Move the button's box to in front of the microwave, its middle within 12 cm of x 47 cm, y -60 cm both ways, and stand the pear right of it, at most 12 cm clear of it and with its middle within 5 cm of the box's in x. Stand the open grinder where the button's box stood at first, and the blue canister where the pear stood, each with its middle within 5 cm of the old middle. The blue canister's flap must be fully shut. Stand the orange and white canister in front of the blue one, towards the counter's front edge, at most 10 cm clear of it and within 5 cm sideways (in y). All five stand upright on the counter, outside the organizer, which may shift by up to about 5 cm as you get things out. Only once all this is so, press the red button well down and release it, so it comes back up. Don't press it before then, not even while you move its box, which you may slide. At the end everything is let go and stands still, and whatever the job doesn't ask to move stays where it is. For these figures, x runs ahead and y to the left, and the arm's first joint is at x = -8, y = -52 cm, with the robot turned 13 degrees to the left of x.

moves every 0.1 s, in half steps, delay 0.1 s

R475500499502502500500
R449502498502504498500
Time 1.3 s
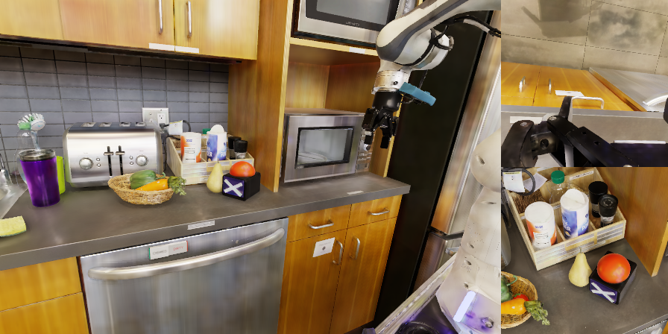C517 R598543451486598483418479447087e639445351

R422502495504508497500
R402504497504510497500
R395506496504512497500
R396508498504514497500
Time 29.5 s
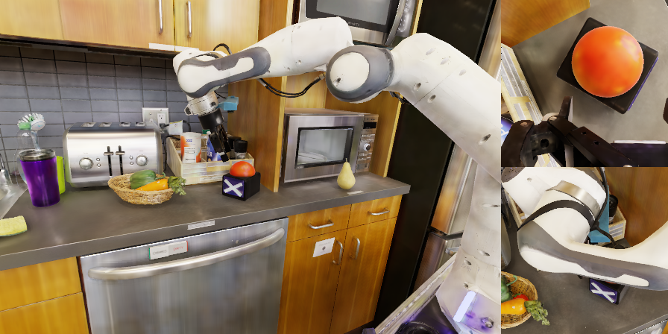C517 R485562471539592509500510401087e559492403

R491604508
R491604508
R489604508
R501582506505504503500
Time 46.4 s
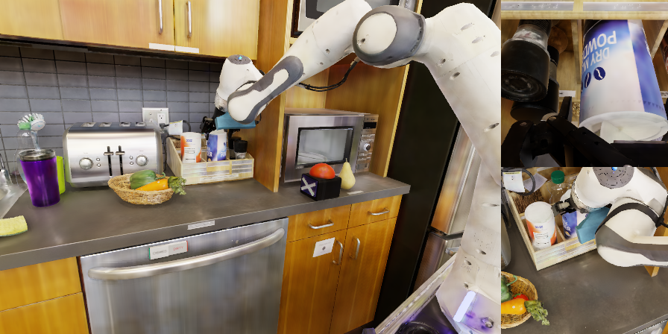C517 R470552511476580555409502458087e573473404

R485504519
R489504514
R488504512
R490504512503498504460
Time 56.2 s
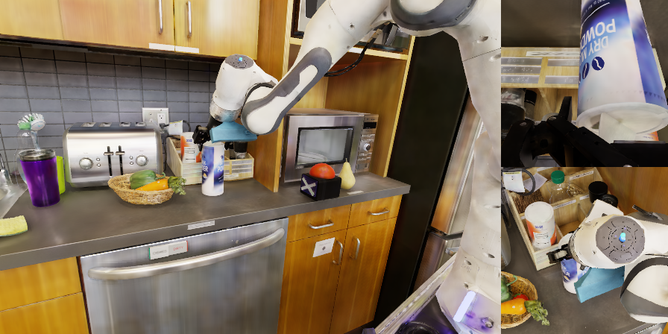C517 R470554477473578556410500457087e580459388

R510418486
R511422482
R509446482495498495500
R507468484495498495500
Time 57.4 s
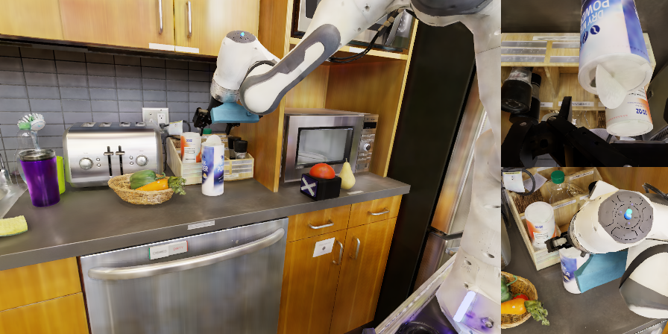C517 R471542475474579555410500457087e585455385

R501498504
hold
hold
hold
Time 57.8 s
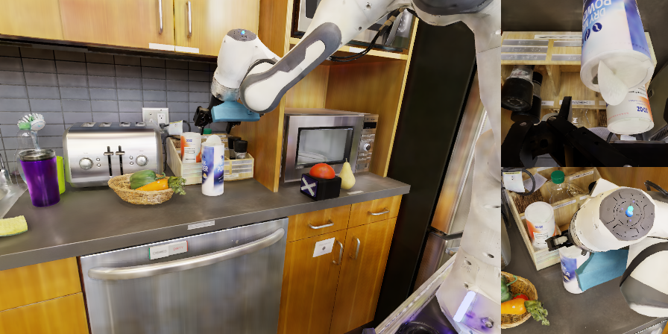C517 R472541475474579555410500457087e586455385

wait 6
R515504513
R532508526
R544510536
R550514539
R543512532
R534508526
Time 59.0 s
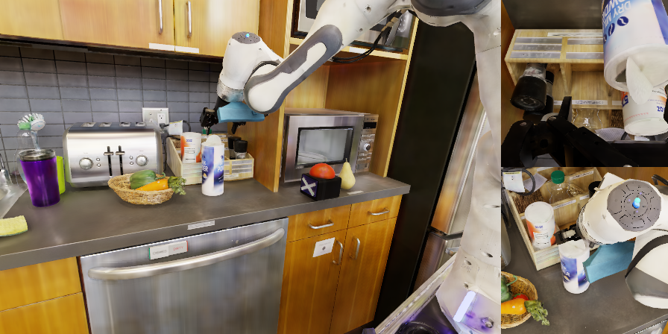C517 R477542481476579556409502459087e586455387

R527508521501496504500
R520508519501494504500
R518514517501496504500
R516520517501496504500
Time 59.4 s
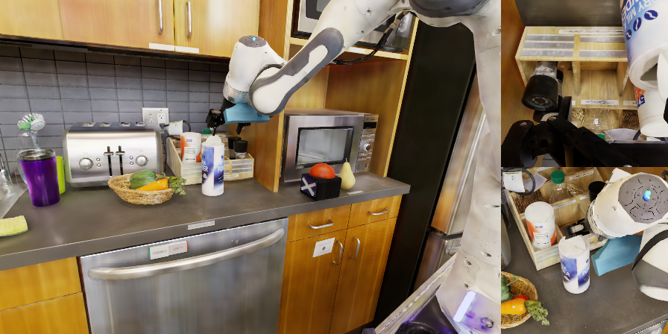C517 R480543485476579556409502459087e587455388

R512526512
R508530509501496504500
R503526504501496504500
R500526502
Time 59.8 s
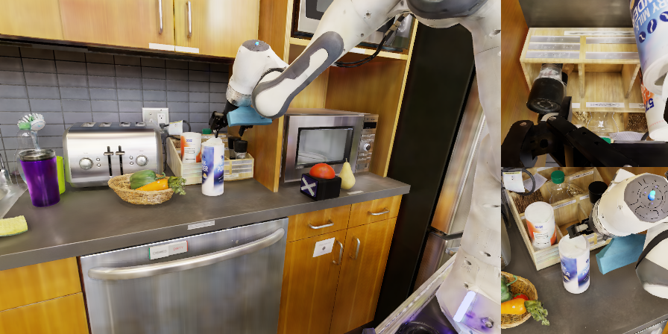C517 R482545487476580556409502459087e587455389

R500524500
R500520500
R502520500
R502522500
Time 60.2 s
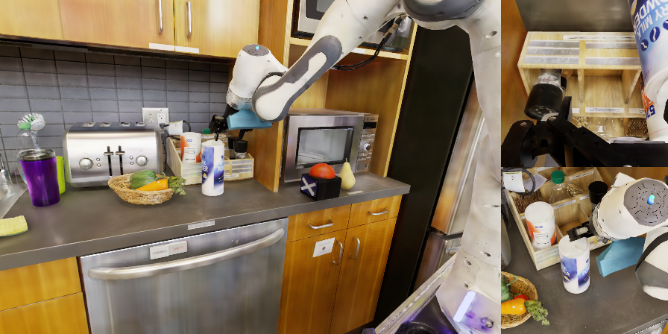C517 R482548487476580555409502458087e586456389

R502518500
R500514500
R500510500
R500508500
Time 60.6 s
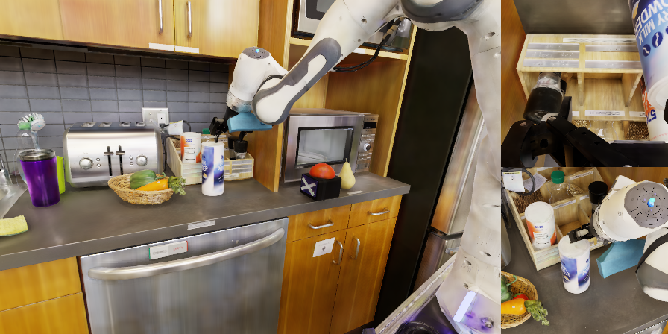C517 R482550488476580555409501458087e586457390

R500508500
R500508500
R502508500
R502508498
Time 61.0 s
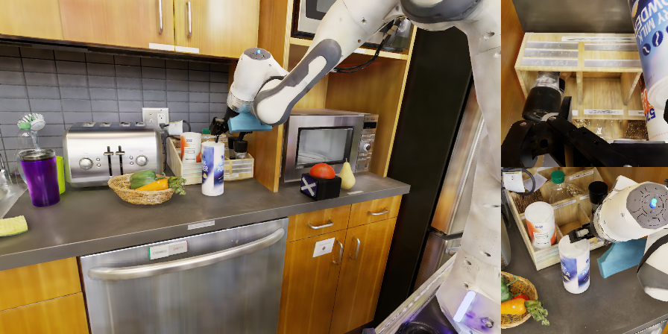C517 R482550488474579555410501457087e586457390

R504508497
R504508497
R504508497
R504508497
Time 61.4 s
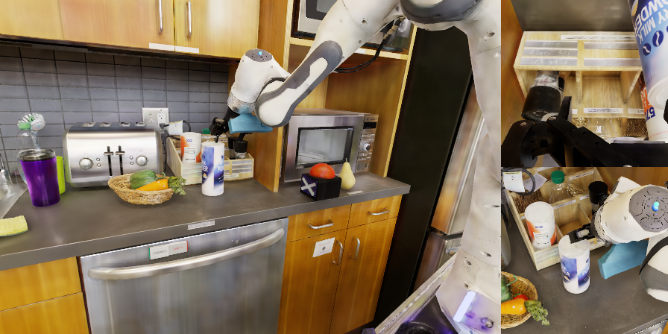C517 R482550488473578556410500457087e586457390

R504508497
R504508497
R504484501498502498495
R505462503498506498495
R510460520496518499495
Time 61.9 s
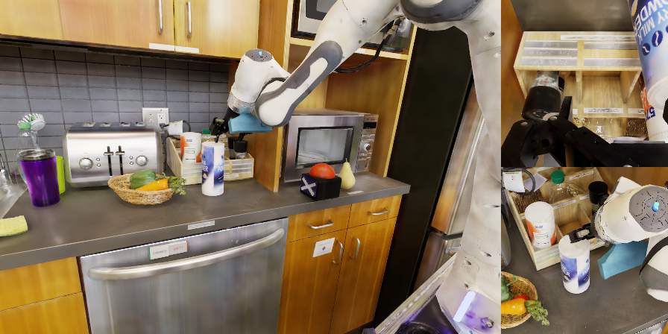C517 R482549488473578556410500457084e586457390

R515460536493532497500
R516462550494542499500
R510466561494548501500
R505476566494552501492
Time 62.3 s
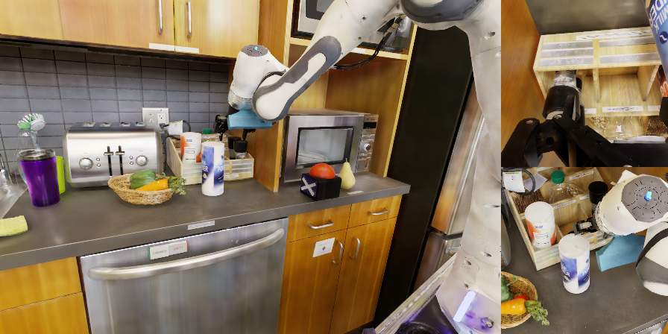C517 R486548492483580557405501470081e585457390

R499484567494552501492
R495488568494552501493
R492488565494548503500
R486484552494538503500
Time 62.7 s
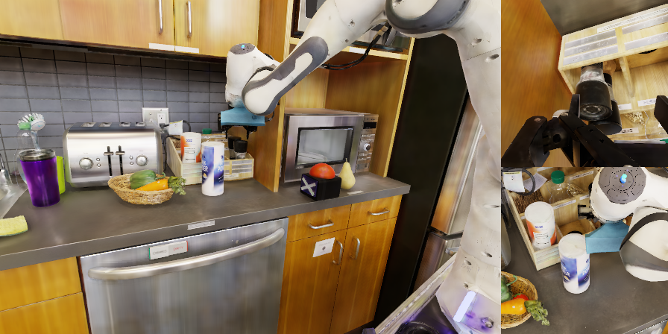C517 R490548500498582558400501495073e580461392

R484482546496532503500
R485482538496528503500
R488482533494526503500
R487482529494524503500
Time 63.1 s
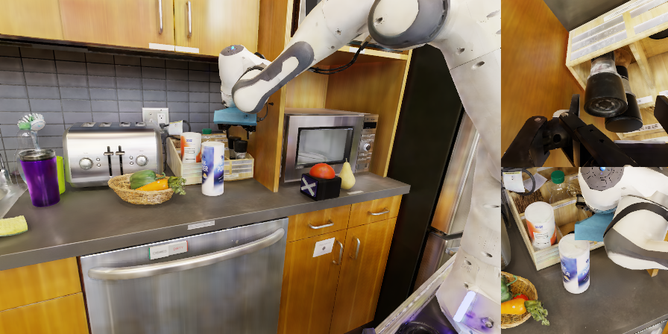C517 R491549506507582556401501511073e575466395

R486480525494518503500
R486480523496518503500
R488482523494518503500
R490484522494518503500
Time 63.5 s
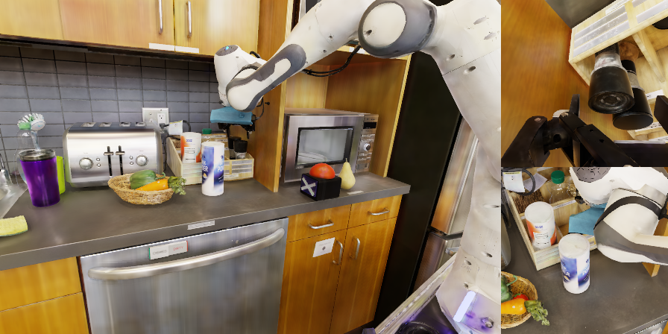C517 R492549509512583555402501519073e573469397

R487484519495514505500
R486484513495510505500
R485482507495506505500
R486482503495504505500
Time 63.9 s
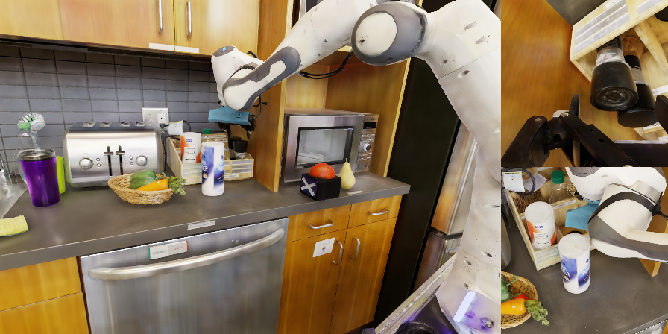C517 R492549512515583554403501525073e571472398

R488480500494504503500
R488480500494504503500
R488482502
R490488502
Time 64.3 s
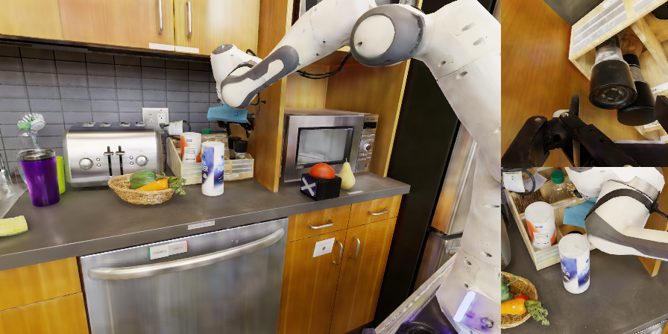C517 R492548512516583553404501527073e570473399

R494496501
hold
R500504498
hold
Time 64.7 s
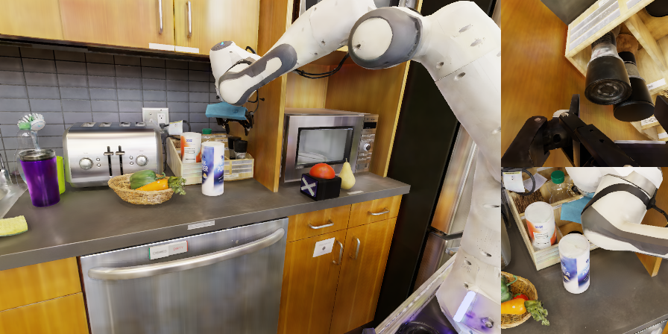C517 R491547512515584552404500528073e570474399

hold
hold
hold
R506518511
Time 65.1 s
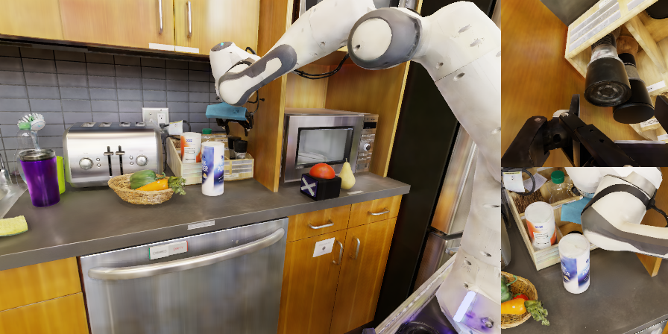C517 R491547512515584552404501527073e570474400

R510536522
R513556534
R510568543
R502564542
R497554539503498504500
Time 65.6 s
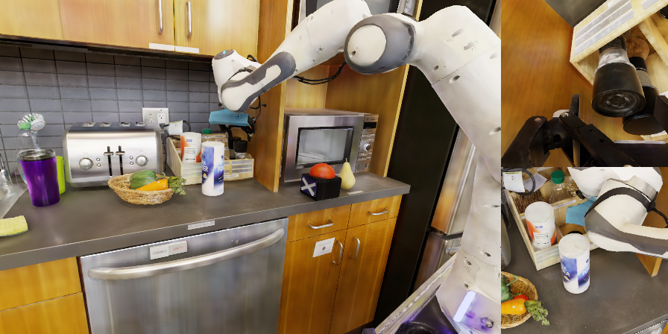C517 R494554516517584551404503528073e569476402

R492538530503496506500
R488524525503496506500
R487514519503496506500
R489510514503498504500
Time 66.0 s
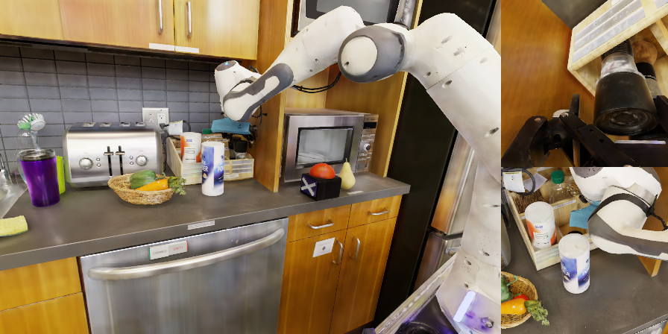C517 R495560519517585551404502528073e568480404

R488506512
R488504511
R489504508
R491502508
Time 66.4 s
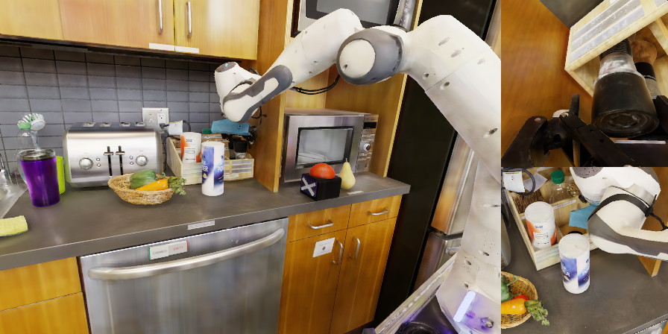C517 R494561520517584551404502528073e568481405

R491502506503498504460
R493502505503498504460
R493502505503498504460
R495502505503498504460
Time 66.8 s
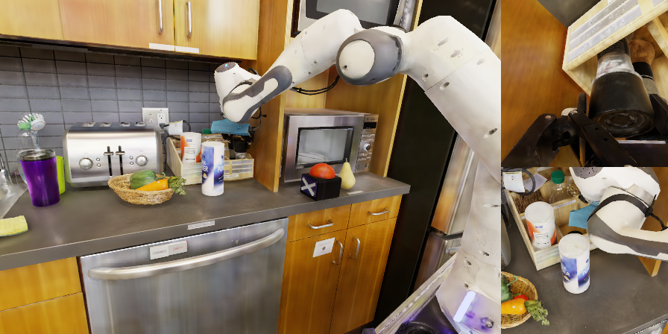C517 R494561521516584551404501527059e568481405

R498502502502498502460
R500502502502500502460
R502502500500500500460
R504502499
